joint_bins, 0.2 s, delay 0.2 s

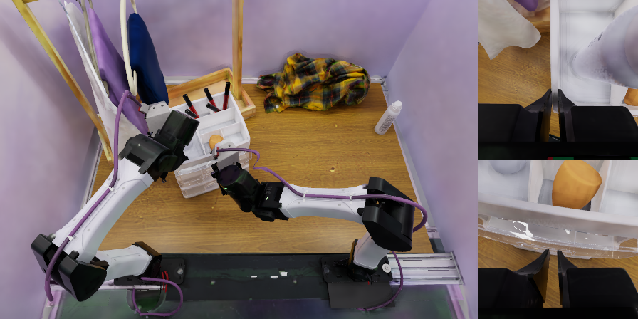R joints 69 96 62 7 36 13, 254 92 165, 80 46 -38, 51 -86 4, 12. L joints -33 70 75 -64 -35 -44, 265 229 242, 66 26 -70, 36 -93 0, 8. Camera -160 45 958, 50 -1 -87, -1 -100 0

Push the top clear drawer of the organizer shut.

127 128 127 130 127 128 36 128 128 128 128 128 128 0
